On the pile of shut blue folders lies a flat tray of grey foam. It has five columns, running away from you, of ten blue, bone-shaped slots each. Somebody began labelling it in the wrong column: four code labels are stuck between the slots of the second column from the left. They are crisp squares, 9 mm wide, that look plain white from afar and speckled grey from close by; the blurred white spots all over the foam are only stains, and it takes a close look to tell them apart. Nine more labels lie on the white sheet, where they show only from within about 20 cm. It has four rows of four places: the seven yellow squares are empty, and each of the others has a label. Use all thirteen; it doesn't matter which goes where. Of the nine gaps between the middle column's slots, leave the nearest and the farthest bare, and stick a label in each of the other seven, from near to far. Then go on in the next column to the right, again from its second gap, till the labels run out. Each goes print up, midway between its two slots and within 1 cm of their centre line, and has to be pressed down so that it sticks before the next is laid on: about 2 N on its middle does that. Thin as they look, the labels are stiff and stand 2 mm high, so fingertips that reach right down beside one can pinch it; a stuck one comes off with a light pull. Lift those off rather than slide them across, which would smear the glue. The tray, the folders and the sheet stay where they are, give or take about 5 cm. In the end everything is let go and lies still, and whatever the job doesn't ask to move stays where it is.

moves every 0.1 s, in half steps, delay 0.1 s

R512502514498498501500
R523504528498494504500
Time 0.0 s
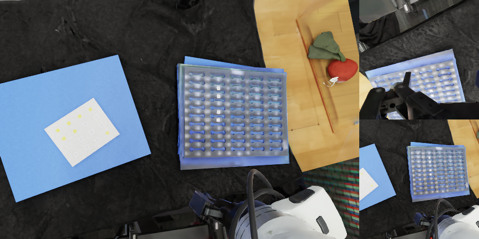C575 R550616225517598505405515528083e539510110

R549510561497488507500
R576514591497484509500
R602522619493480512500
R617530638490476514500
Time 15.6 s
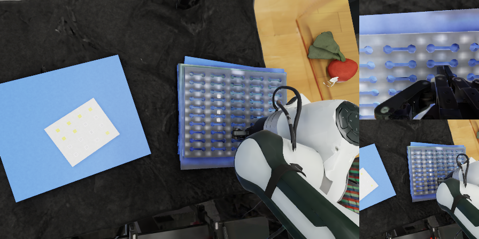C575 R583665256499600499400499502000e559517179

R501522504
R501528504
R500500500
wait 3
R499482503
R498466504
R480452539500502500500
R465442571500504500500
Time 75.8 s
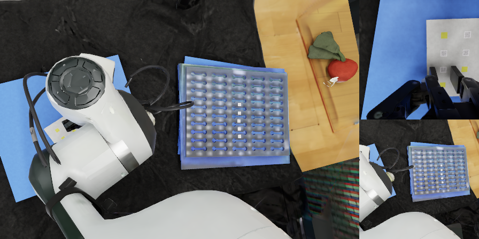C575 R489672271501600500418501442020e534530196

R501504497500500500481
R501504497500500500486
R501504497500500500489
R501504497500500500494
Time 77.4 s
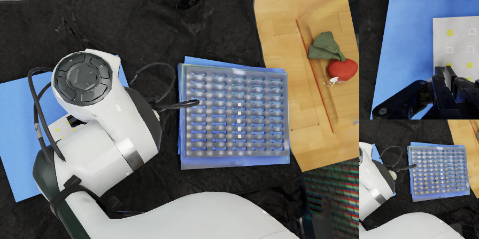C575 R492668274501600502416502445006e536528194

R679408502496530501494
R691424499496532501494
R691442496494532502494
R686452495494532502494
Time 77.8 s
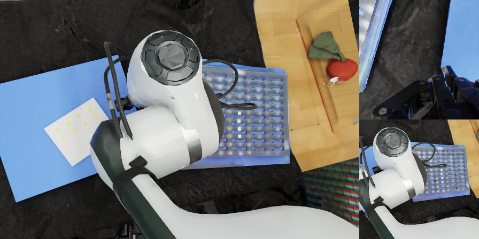C575 R519659279501600503408502461006e544522188

R681462499495532503494
R676468502495534503494
R665476504493532504494
R657480509494530506494
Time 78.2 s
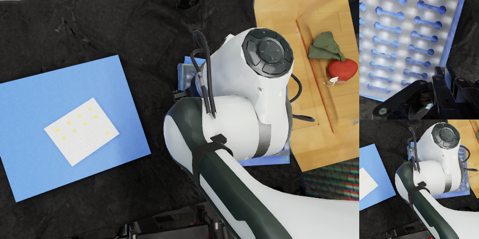C575 R550657281502600502402503479006e552521186

R637486515494526506494
R623496520496524508494
R600508521496520508494
R584516522496518508494
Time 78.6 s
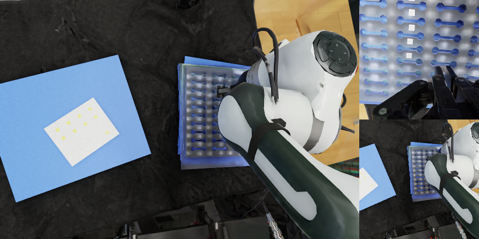C575 R574657282503600502400503495006e559523187

R558524519496512508494
R538528518496508508494
R515524516497504507494
R501518516497500507494
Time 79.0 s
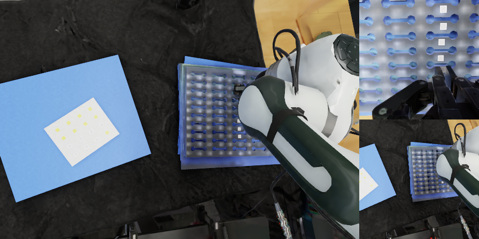C575 R585663283503600500400503502006e563527191

R494506516499500506494
R493498514
R493492514
R493492514
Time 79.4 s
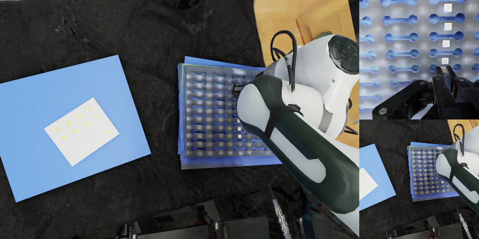C575 R586666283502600499400502503006e564529193

R493492514
R493492514
R493492514
R493492514
R494492509
R494494502
R497494495
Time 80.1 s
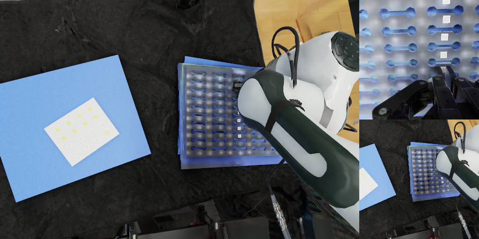C575 R585666285501600500400501503006e564530194

R497496492
R498496494
R498496494
R499496496
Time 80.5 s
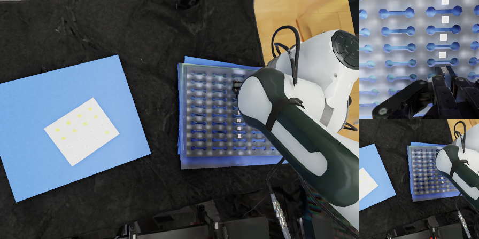C575 R585666285500600499400500503006e564530194

R501496497
R501496497
R501496497
R501496497
R501496497
R501496497
R501496497
R501496497
hold
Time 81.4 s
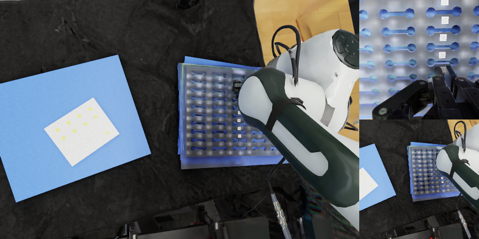C575 R585665285500600499400500503006e564529194

hold
hold
hold
hold
R499502496500500500514
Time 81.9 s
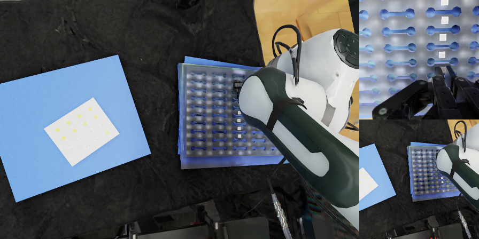C575 R585665285500600499400500503006e564529194

R501502497501500502505
R499500498501500502510
hold
hold
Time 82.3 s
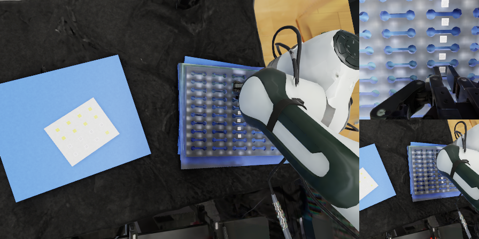C575 R585665284500600499400500503014e564529194

hold
hold
hold
hold
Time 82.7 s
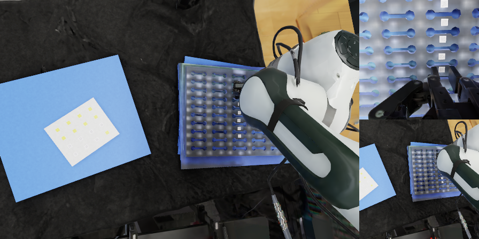C575 R585665284499600499400499503016e564529193

hold
hold
R501502502502500499484
R501502502502500499484
R501502502502500499486
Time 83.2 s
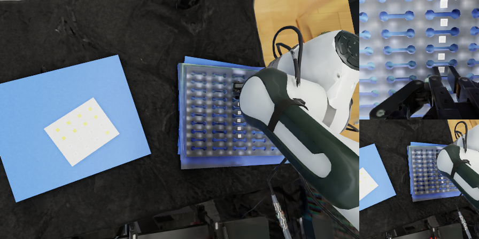C575 R585665284499600499400499503009e564529193

hold
R502506503
R502512503
R502516503
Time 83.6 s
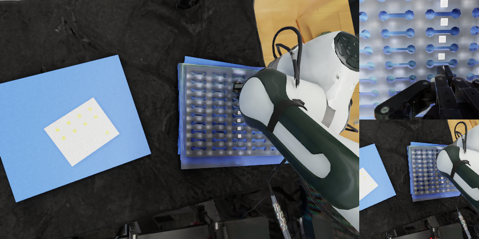C575 R585665284499600500400499503000e564529193

R502520503
R502526503
R503528505
R503532505
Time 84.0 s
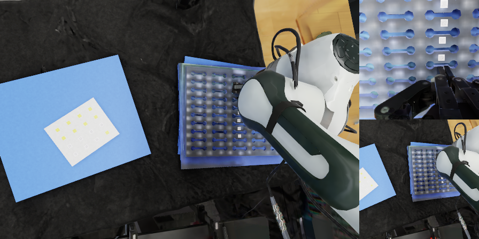C575 R585666284499600500400499503000e564529193

R503538505
R503542505
R503548505
R500500500
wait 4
R497484499
R497468499
R463450491500492500500
R430438481498486501500
R382440465496476501521
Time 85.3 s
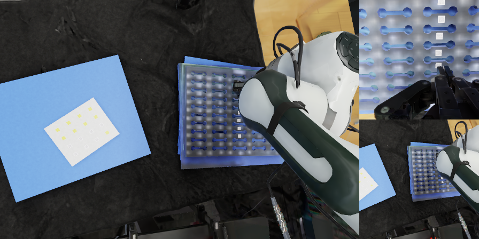C575 R583662285499600502400499501000e563527192

R348446454494470499521
R326460447495466496518
R321472443495464496510
R326484442497464495500
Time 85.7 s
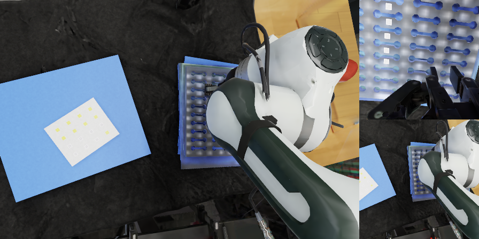C575 R559655282497600502401498486020e556521186

R333492447498464494500
R339500452500466493500
R339506459500466493500
R348514466503468493500
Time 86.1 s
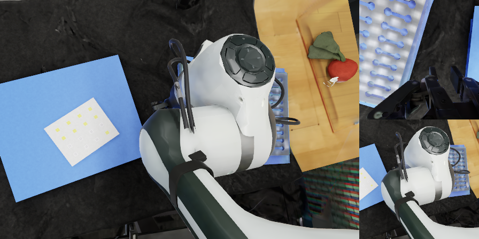C575 R530654273497600499406497466021e548518182

R355522473503470493500
R371530479504474495500
R384540488502478496500
R405552493502482496500
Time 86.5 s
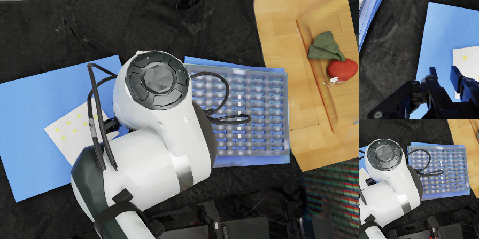C575 R506656266499600499413498450021e542518182

R419560501502486496500
R439566513503490498500
R455568522502494499500
R474562529
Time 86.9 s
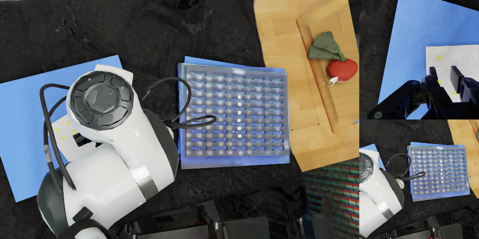C575 R494663262499600499418499443021e538521186

R485554536
R491542537
R494534538
R498518525505502497500
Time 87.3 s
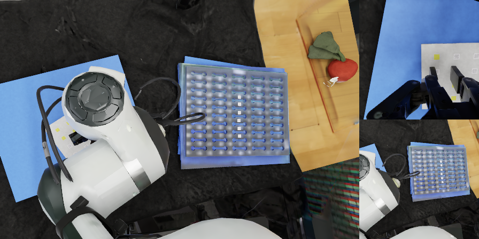C575 R492669263498600498419497442021e537525191

R501506516504502495500
R502504513504502495500
R502504513504502495500
R504504514504502495500
R504504514504502495500
R504504514504502495500
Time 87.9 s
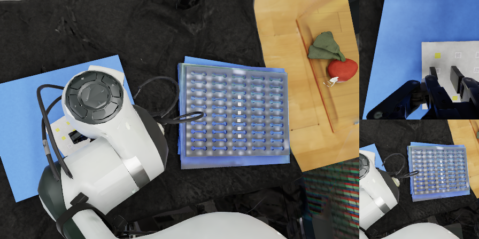C575 R492670264498600498419497442021e537526192

R502502513
R500502512
R498502508
R499504506
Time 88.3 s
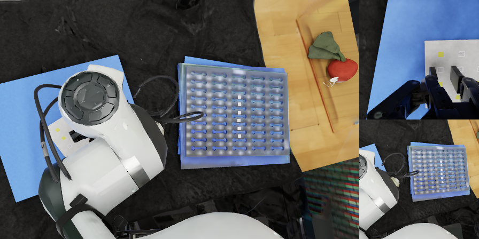C575 R492670265500600499418500442021e536526192

R499504503
R498504501
R498504501
R498504501
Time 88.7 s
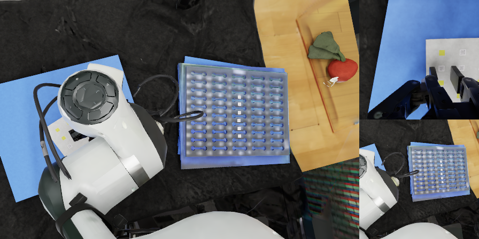C575 R492670266500600500418500442021e536526192

hold
hold
hold
hold
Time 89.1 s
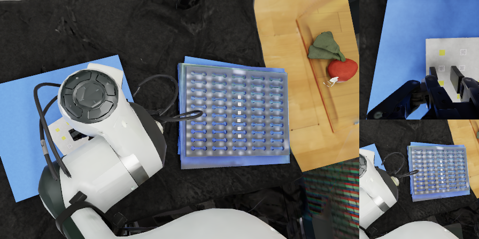C575 R492671266500600499418500442021e536527192

hold
R502504499
R502510499
R502512499
R501516502
R501520502
R501520502
R501522502
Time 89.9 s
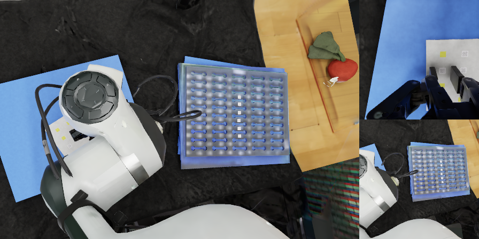C575 R492672265500600499419500442021e536527193

R501528502
R500532500
R500500500
hold
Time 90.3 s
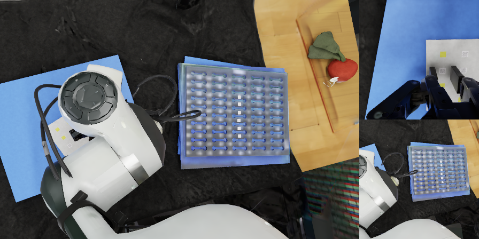C575 R492672266501600500419501442021e536527193

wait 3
R502502499500500500493
R502504499500500500493
R501504497500500500481
R499504498500500500486
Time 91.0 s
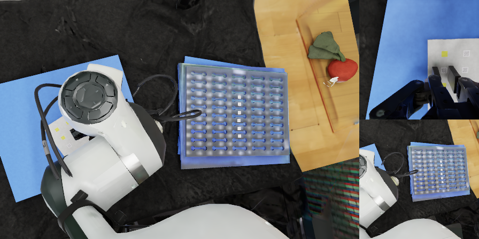C575 R492672266501600500419501442013e536527193

R501504497500500500489
R499504496500500500494
R498504497500500500494
R498504497500500500494
R498504497
R498504497
R498504497
R498504497
R501486497
R501468497
R524440503500504500494
R550412510500510500494
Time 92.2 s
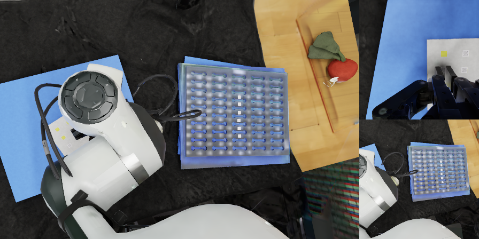C575 R492672266501600500419501442006e536527193

R602398521498520501494
R648396525497526499494
R680412523496530501494
R693430521496532501494
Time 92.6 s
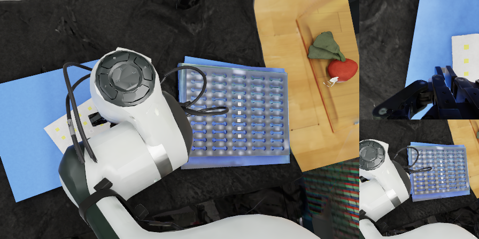C575 R502663272500600502414501450006e540523189

R691448518494534502494
R684460518494534502494
R677468522494534502494
R672472528495532503494
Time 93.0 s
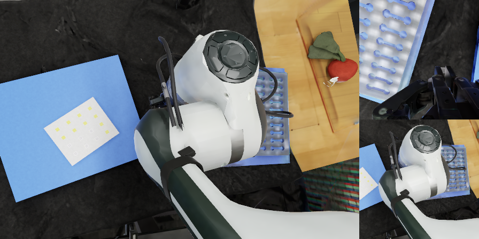C575 R537657279502600502405502470006e549520186

R662480535495530503494
R654490538494530506494
R638502539494528506494
R623512539494524506494
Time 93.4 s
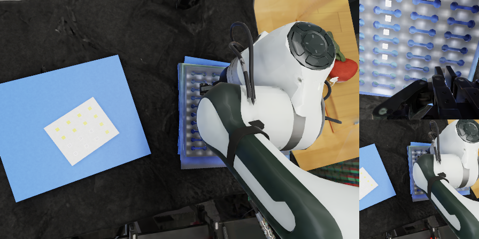C575 R564655284503600502401503488006e556522187

R601518534494520506494
R586522532496518508494
R558528526496512508494
R539532520496508508494
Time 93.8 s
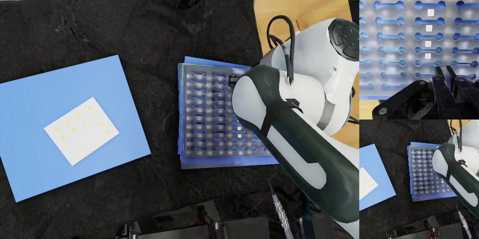C575 R582659288503600501400503500006e562527192

R519528514496504508494
R505520511497500507494
R498508508497500507494
R497500509499498506494
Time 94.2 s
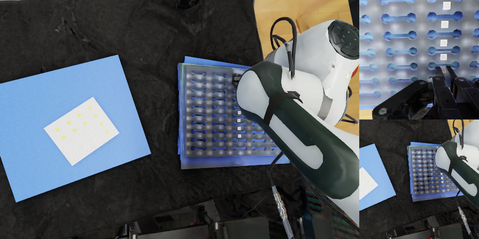C575 R586666289502600500400502503006e564532196

R497492509
R497492507
R497492507
R497492507
R497494507
R497494502
